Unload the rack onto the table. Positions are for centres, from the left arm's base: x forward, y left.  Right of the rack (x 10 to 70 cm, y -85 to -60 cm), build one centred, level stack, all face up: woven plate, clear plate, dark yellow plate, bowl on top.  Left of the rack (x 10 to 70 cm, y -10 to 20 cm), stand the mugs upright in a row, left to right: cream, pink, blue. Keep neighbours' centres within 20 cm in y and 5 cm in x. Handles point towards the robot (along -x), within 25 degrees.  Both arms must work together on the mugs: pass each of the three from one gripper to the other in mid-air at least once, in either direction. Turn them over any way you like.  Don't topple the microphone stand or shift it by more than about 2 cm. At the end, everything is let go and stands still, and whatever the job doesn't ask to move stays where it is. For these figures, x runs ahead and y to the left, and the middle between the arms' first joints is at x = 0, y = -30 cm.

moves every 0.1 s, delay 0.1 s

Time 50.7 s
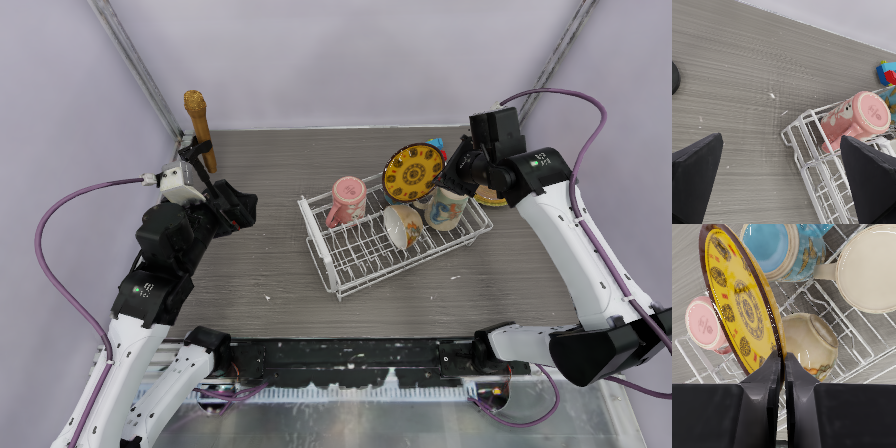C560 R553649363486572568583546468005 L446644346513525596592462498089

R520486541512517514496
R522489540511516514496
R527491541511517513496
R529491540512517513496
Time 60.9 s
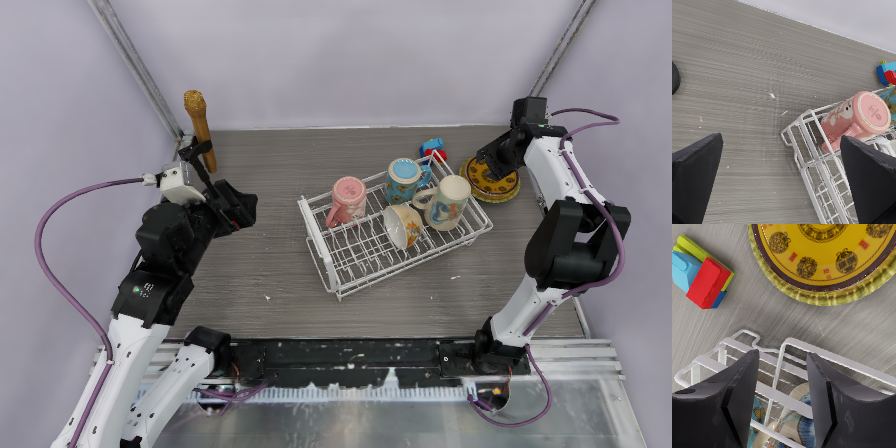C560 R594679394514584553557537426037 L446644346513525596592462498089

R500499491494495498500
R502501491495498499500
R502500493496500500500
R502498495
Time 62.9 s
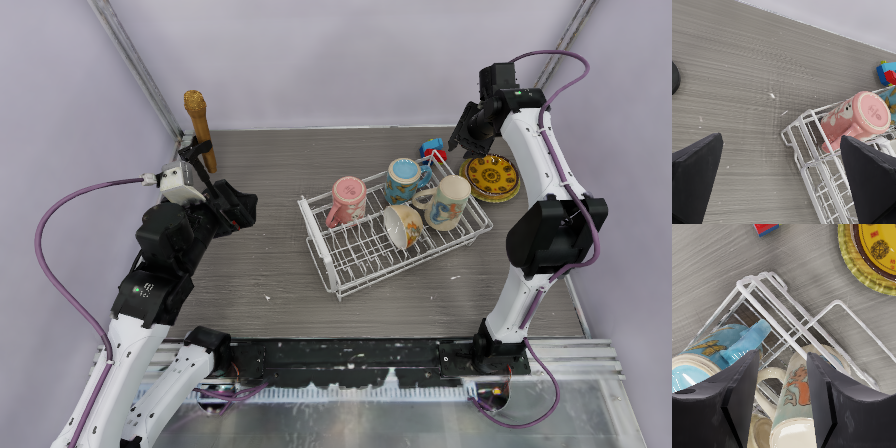C560 R573665396500585552591521465037 L446644346513525596592462498089

R457493486496471492500
R458495484496471492500
R459497482495471491500
R460498481495471491500
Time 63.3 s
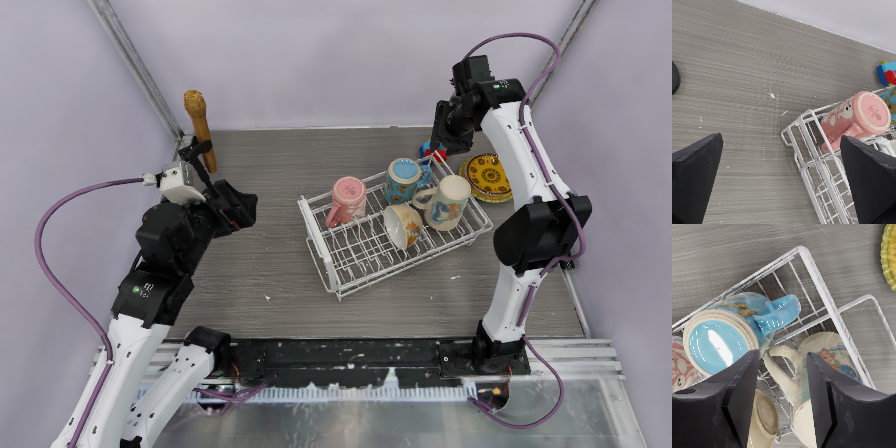C560 R559662394493587550599513491037 L446644346513525596592462498089

R462500480495472491500
R464503478495472490500
R467505476495472490500
R469505477496473489500
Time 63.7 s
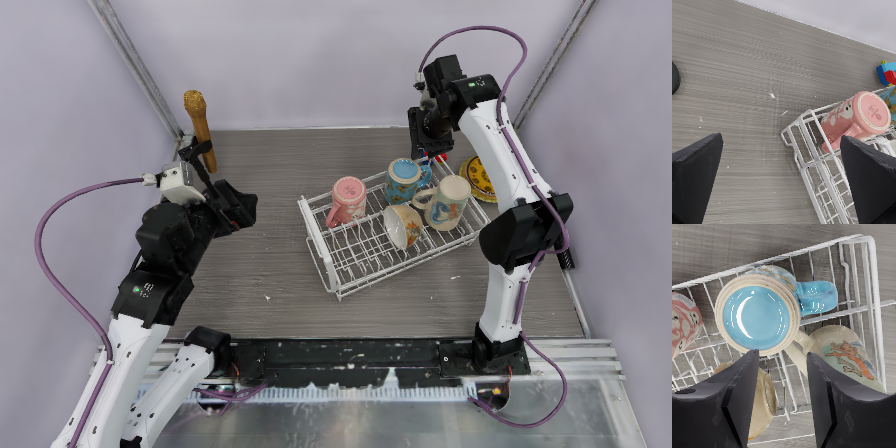C560 R547661389488589544598504518037 L446644346513525596592462498089

R472505477496473489500
R473505478496473488500
R476506478496473487500
R479508477497473486500
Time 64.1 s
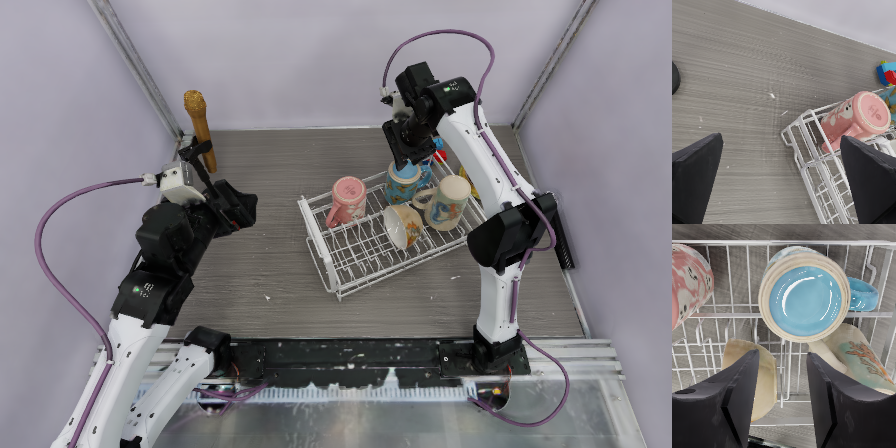C560 R537662383485592537590497544037 L446644346513525596592462498089

R483509477497474486500
R485509477497474485500
R488511478496474485500
R489512478496474484500
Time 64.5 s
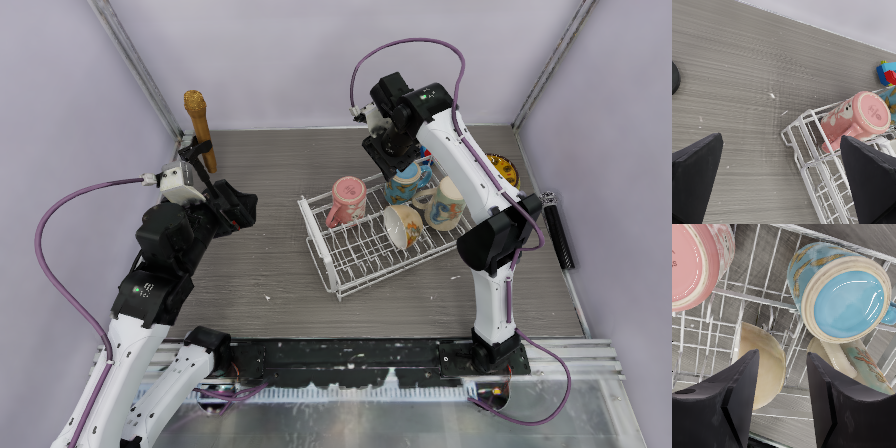C560 R529663377487594532575489565037 L446644346513525596592462498089

R491513479496474484500
R492512479496475484500
R494513478496475483500
R497516478495476483500
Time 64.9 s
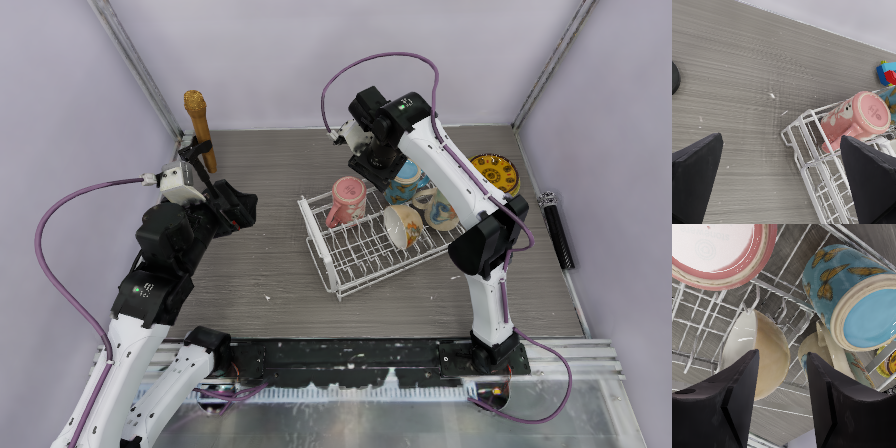C560 R524665372491596527555482582037 L446644346513525596592462498089

R501515483495482486500
R504516485495485487500
R506514488496487488500
R506515487495488489500
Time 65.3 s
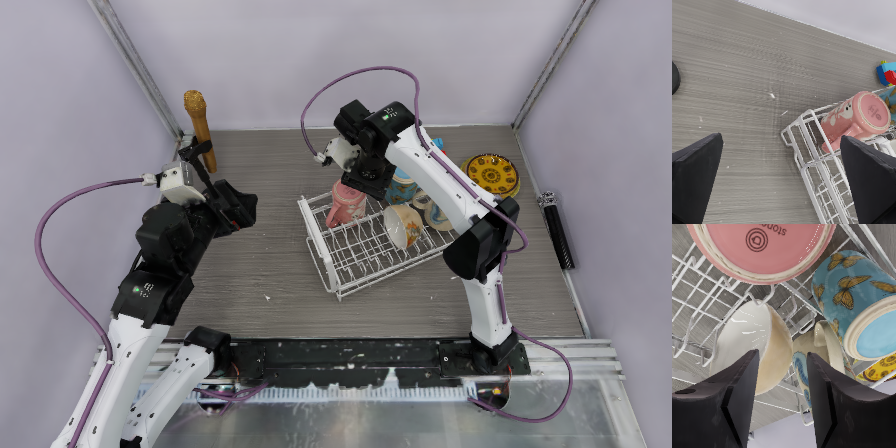C560 R522668368497597523537480591037 L446644346513525596592462498089

R504513486496489490500
R504512487496491492500
R506512488496493492500
R507510489497495493500
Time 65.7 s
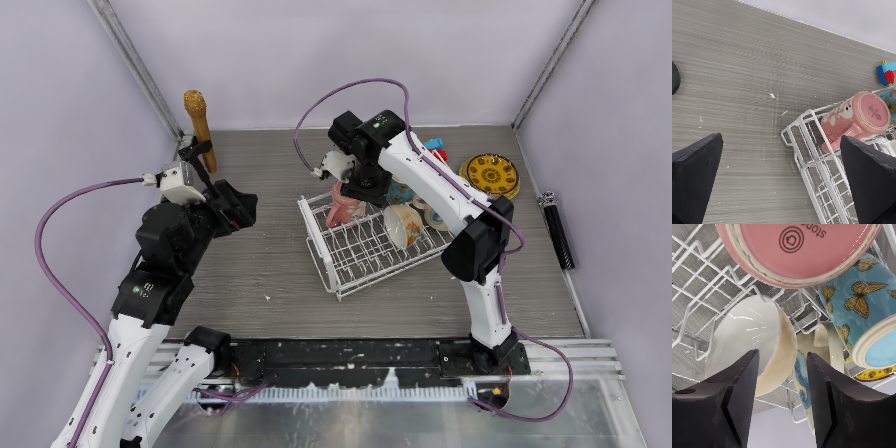C560 R522672365501598520527481594037 L446644346513525596592462498089

R506507491498496495500
R505505492498497496500
R504501494499498497500
R503499495
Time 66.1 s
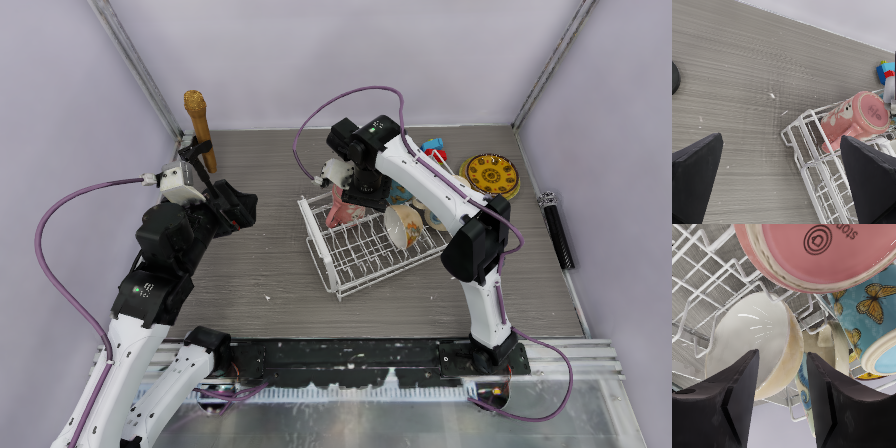C560 R523674364505598517523482596037 L446644346513525596592462498089

R503499495
R503499495
R503499495
R503499495
R503498497
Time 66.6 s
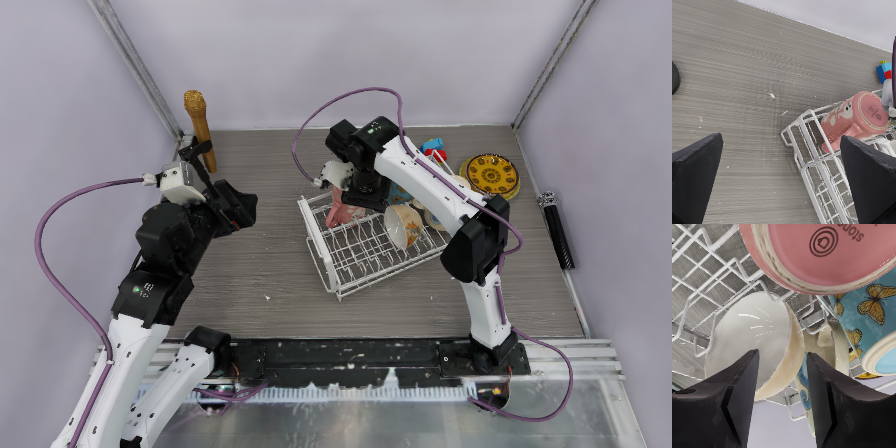C560 R523675363506598517522482596037 L446644346513525596592462498089

R502497498
R501496499
R501496499
R500497500
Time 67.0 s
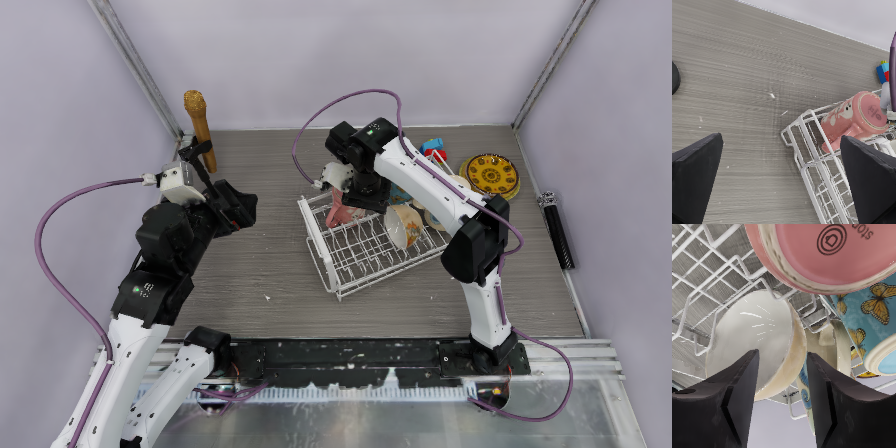C560 R524675363507598517522482596037 L446644346513525596592462498089

hold
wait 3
R499505500499500501500
R498509501499499502500
R499512501503499501500
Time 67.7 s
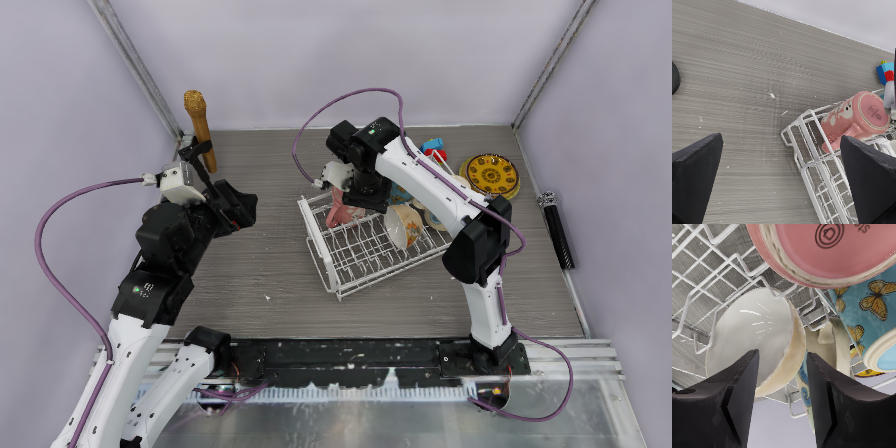C560 R524674362507598517521482596037 L446644346513525596592462498089

R500511503508499501500
R500507505514500501500
R499501508519500501500
R498498511522500500500
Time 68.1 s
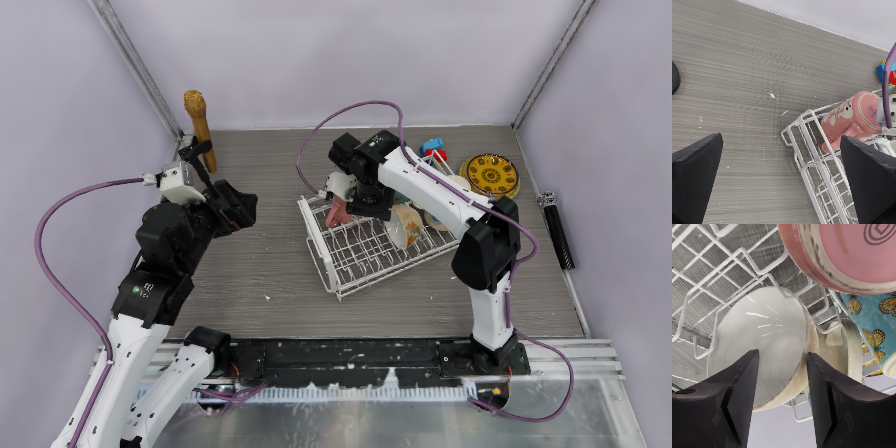C560 R526679360509598520519479596037 L446644346513525596592462498089

R499499512522501499500
R500499513523502499500
R501499513523503499500
R501498513523504499500
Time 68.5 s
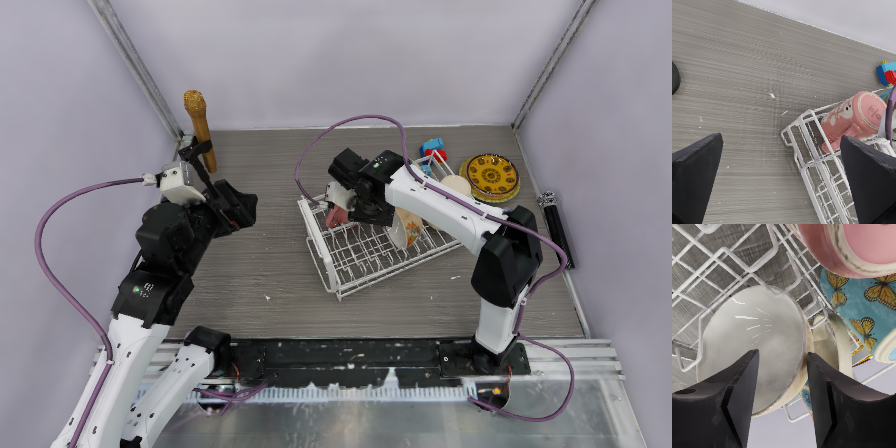C560 R527679360511592537515461591037 L446644346513525596592462498089

R502497512523504499500
R501496512523504499500
R501495512524504499500
R502494511524504499500
